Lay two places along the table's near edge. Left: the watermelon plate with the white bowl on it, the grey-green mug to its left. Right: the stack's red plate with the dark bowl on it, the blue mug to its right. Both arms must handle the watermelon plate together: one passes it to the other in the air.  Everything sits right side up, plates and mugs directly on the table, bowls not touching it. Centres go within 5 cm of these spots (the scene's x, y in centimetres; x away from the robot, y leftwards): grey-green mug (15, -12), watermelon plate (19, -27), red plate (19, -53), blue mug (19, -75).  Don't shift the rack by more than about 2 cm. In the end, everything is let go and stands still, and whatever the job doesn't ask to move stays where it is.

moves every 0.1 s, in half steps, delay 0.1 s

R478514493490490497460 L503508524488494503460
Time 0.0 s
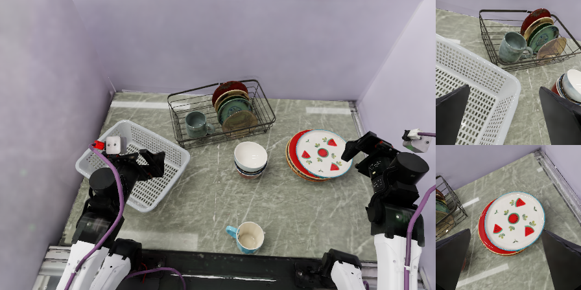C556 R602651348526525593590530467092 L449661351518512598594469487092

R453528485477478491460 L507516548478490505460
R412542473463460486460 L516522575464488508460
R378544465455444483484 L525510587463486510474
R359538456453432479489 L527496591465486510479
R357536448452430475500 L529494590465486510489
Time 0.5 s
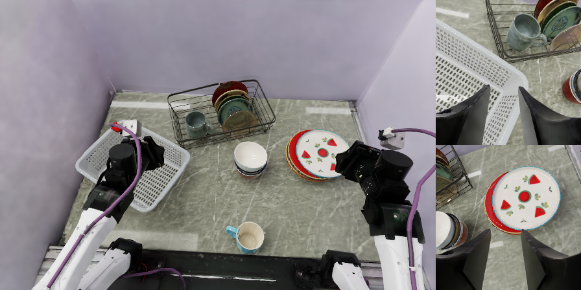C556 R588657346507540591596522483040 L453669363513535593596474497034

R362542436450428471500 L527498589463486510500
R364544426450426469500 L527498589461486510500
R375544415454426465500 L527504583461486510500
R383542409456424462500 L524506575461488510500
R396538396462424458500 L522508563463488510500
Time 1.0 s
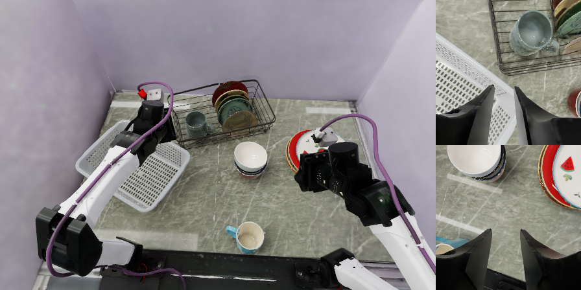C556 R558667335471568567595509531038 L460673383503560580598482509028

R406532391466424458500 L519506555463488510500
R417530377472422458500 L519504547467490510500
R426524368476420457500 L516506541467490512500
R428526364478418459500 L514508535469492512500
R428526364480418459500 L512510531471492512500
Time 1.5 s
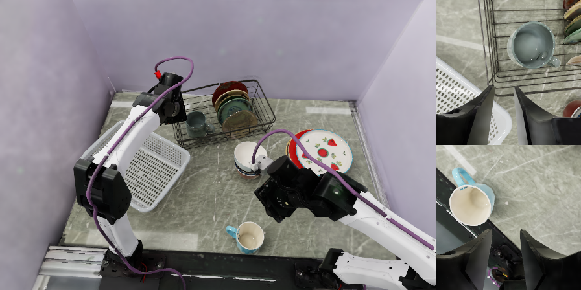C556 R536675312465589530566501575038 L465676398496575566598490517028

R432546390484432467500 L508518528472494510500
R435564414489446475500 L503522524472494510500
R461568450493468482500 L501532524474496509500
R478566473495482490500 L500538528476496509500
R493544488498490496500 L493548520480496507500
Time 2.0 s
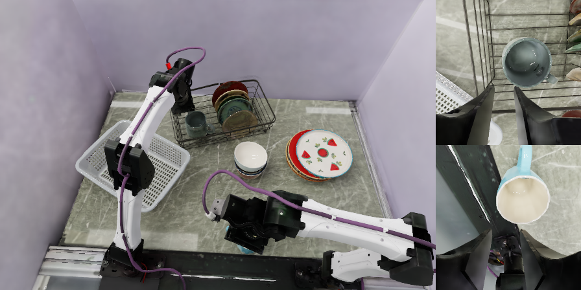C556 R523687295477597509534499594038 L469682409492584554598497520028

R496520492500494500500 L489552519484496507500
R492502494500494502500 L486532501488496505500
R494500494 L488504501
R498500494 L488482499
R498500494 L488476499
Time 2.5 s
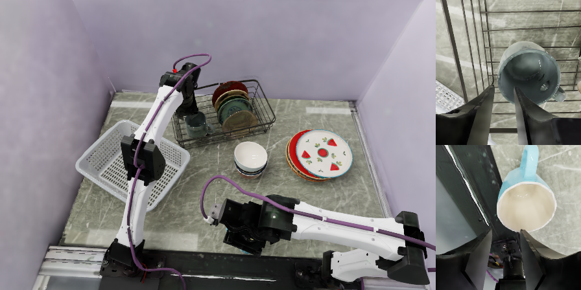C556 R523691295478597508533499595038 L470692412489588546598502521028

R500500494 L490476499
R500500494 L490478499
R500500496 L490478501
L492484500
L494486498
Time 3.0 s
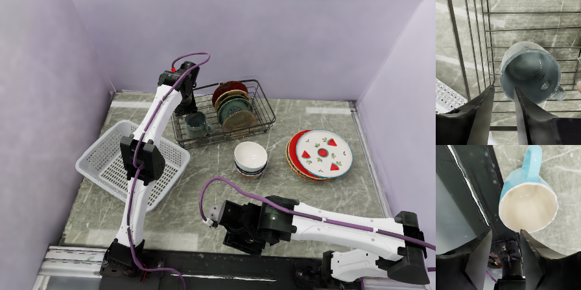C556 R523691294478597508530499595038 L469690412488588546598501522028

L498494498
hold
hold
hold
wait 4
L502494500
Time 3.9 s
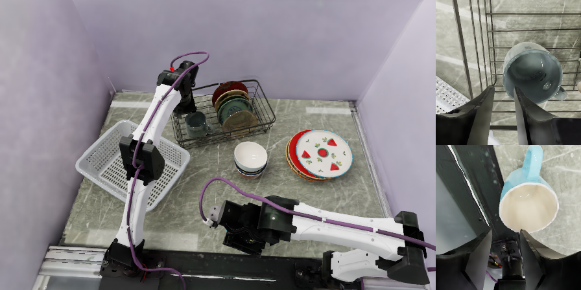C556 R523691294478597508530499595038 L468690412488588546597502522028

L502492500
L502494502
hold
R486520497500500502500 L501514512504500500500
R472540494500502506500 L501528524508502498500
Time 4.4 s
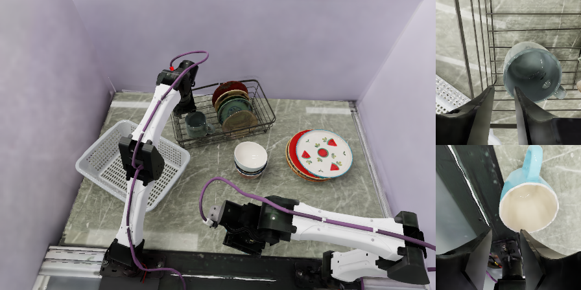C556 R523691294478597508530499595038 L468689412488588547597502522028

R470560494 L501544524508502498500
R474572495500502504500 L501546526510502497500
R484566501 L501542522508500498500
R490560503500504504500 L499538518506500498500
R492540502500504504500 L499522518506500498500
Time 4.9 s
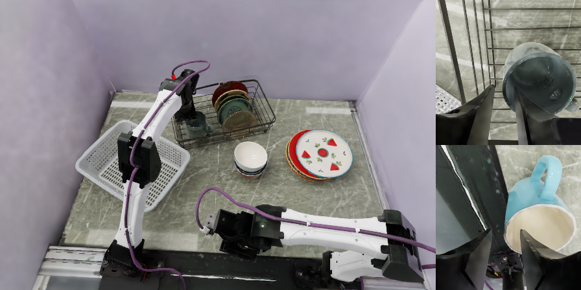C556 R521702293479598507528500596038 L468699411487588545597503522028

R490522503502504504500 L499510516506502498500
R488508503502504506500 L499498516506502498500
R492504502502504504500 L499496512506500498500
R496506500 L497496510
R500506500 L496498508
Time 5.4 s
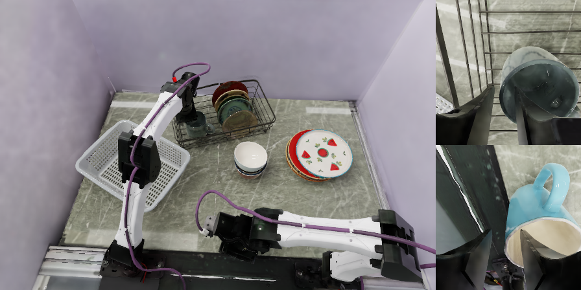C556 R520705293478597507528500596038 L468701412488588546597502522028

R500506500 L496498508
L498500504
hold
hold
hold
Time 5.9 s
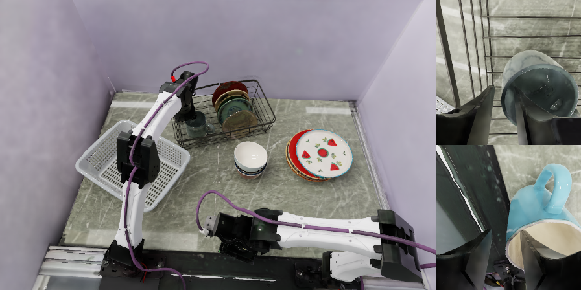C556 R520706292477597507530500595038 L467701413488587548597501523028

hold
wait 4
R502498502500500500462 L502500500500502500472
R502498502500500500462 L502500500500502500472
R502498500500500500475 L502500500500502500482
R500500498498500500495 L502500500500500500495
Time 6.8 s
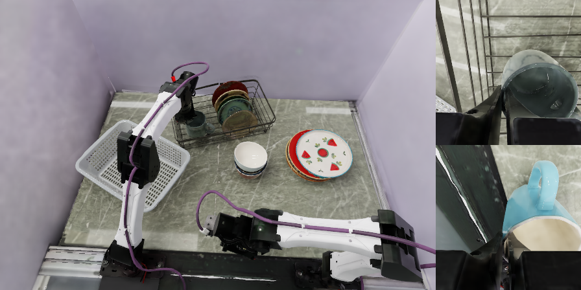C556 R520706293478597508530499595006 L467701413488587548597501522006

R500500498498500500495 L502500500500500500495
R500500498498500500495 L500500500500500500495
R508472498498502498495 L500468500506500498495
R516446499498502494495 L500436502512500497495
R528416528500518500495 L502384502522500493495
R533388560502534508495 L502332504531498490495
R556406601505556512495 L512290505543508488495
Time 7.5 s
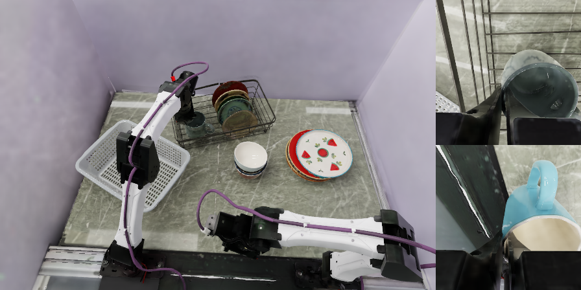C556 R522702293481598507532499595006 L467698412488587547598502522006

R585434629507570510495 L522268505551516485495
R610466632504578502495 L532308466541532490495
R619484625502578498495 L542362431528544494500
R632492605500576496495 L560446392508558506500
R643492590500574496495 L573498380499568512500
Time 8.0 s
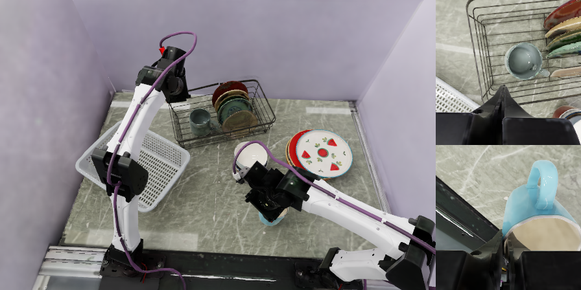C556 R538693317482597518572500569006 L469662406501573569599490509000

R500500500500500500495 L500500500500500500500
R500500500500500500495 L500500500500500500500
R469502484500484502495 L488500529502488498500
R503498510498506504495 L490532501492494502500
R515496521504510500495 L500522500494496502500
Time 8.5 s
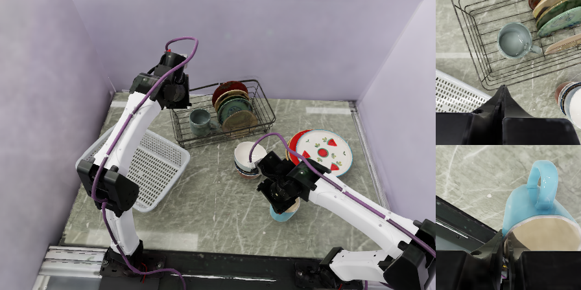C556 R545694321486597518581501559006 L472659397509573568600492495000

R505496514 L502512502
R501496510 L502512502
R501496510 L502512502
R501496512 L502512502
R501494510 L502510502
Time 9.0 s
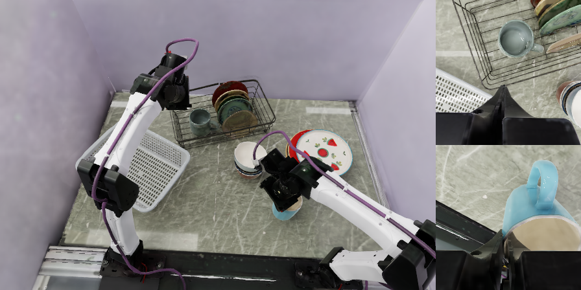C556 R547694322486597518582501557006 L472660397508573568600492496000

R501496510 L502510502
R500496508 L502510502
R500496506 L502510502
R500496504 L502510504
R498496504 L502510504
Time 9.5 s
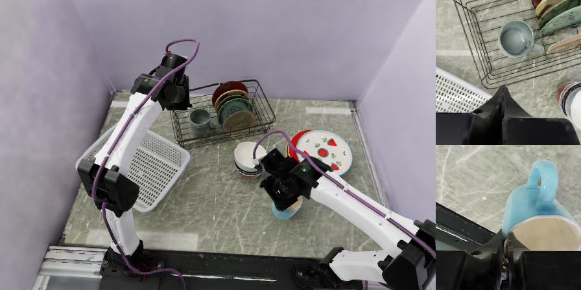C556 R547694323487597519582500557006 L472660397508573568600492497000

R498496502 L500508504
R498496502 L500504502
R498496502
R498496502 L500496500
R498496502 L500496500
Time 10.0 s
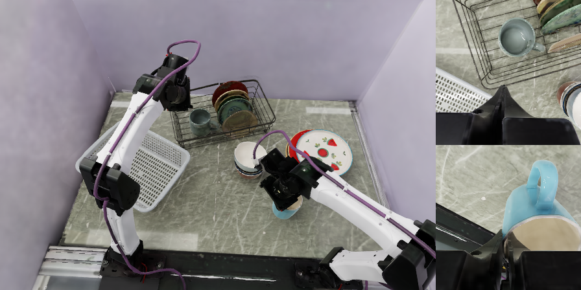C556 R547694323487597519582500557006 L472662397507574567600493497000

R526494501500508500495 L512502503502526502528
R554492499498516500495 L524508507504552504528
R600486500498532500495 L533522512504580508524
R634486490496540498495 L537534518507598510500
R651492479492542496495 L529544524507606512500
R651500469488540497495 L528556530507610512500
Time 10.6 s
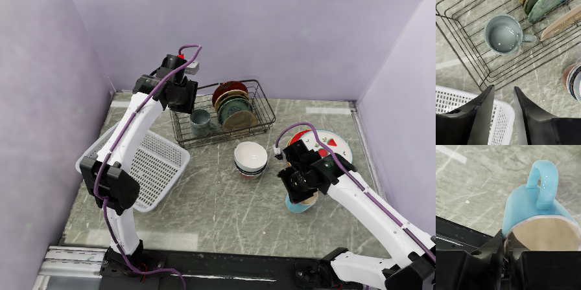C556 R561690328489596527593499538006 L476664397525575561594496467028

R636506468486536499495 L532568530505612512500
R627506471486534501495 L536564530505612510500
R619506473486532503495 L540566534502594506500
R615504477488534505495 L542574534498574504500
R619500485492536506495 L539572522494550500500
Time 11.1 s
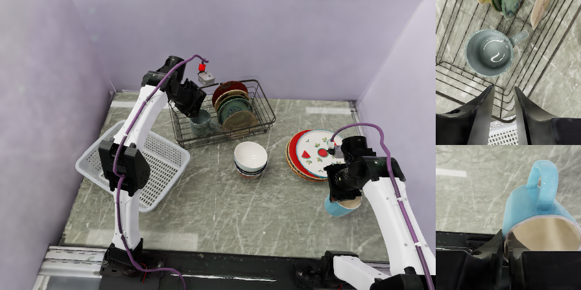C556 R590688327502596527600497503006 L481680406547579539562501422028

R624496497496540506495 L535566508492534500500
R619514509502538506495 L524534495494522496500
R609538516506534504495 L516502493500516494500
R561568515504516504495 L516484493504512492500
R521588511504502506495 L516482493504510492500
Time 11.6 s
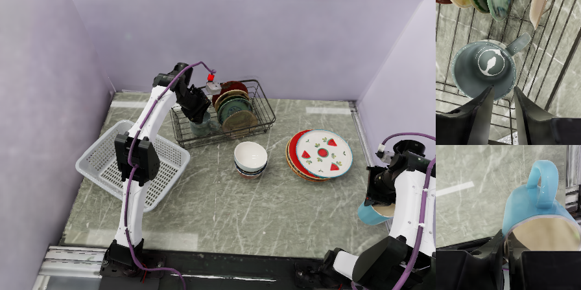C556 R616690325511597523595497469006 L483692409549582528551499414028

R490584505500494508495 L514482493502510492500
R486566501500494508495 L514482493502510492500
R490542509504494506495 L512484495502508494500
R493534510504494504495 L508490496502506496500
R488536505502494506495 L504496496
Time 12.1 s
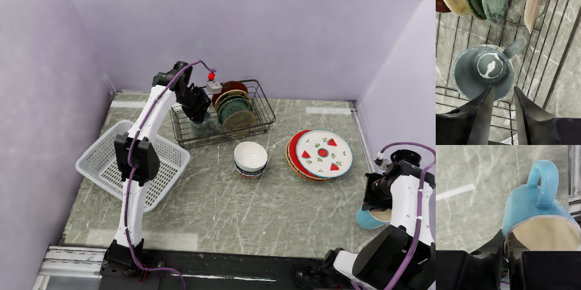C556 R618700325511597523594497467006 L485690409553580528548498412028

R486538499498494508495 L502500496
R484530497498494508495
R484522497498494508495
R484516497498494508495
R484516497498494508495
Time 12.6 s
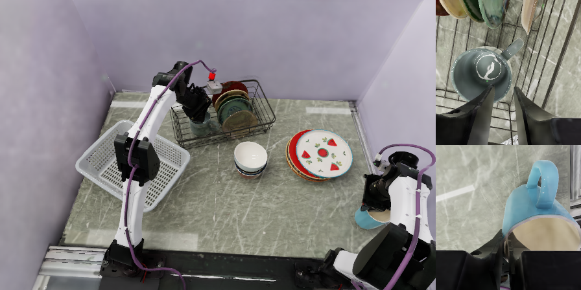C556 R619703326511597523594497467006 L485690408554580527547498412028

R484516497498494508495
R484516497498494508495
R484516497498494508495
R486514497498496508495
R488512497498496506495 L498496500
R492506498 L498494502
R496502498 L498494502
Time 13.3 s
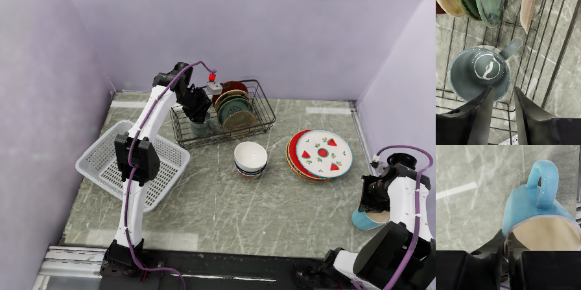C556 R617704325507597523595500469006 L485691408554580526547497412028

L498492502
L500492502
L500492502
L500492502
R500498500500500500533 L500492502
R500498500500500500533 L500492502
R500498500500500500528 L500492502
